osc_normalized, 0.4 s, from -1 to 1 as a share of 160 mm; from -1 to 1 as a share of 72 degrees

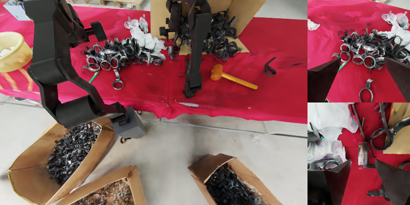R 404 -284 110, -3 -1 -100, -31 -95 1, 48. L 354 229 270, 75 -1 -66, -1 -100 0, 86. Camera -187 109 546, 37 -16 -92, -39 -92 0

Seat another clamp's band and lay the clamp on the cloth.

[-0.012, 0.004, -0.147, -0.001, 0.002, -0.010, -0.15, 0.000, 0.000, 0.000, 0.000, 0.000, 0.000, -1.00]
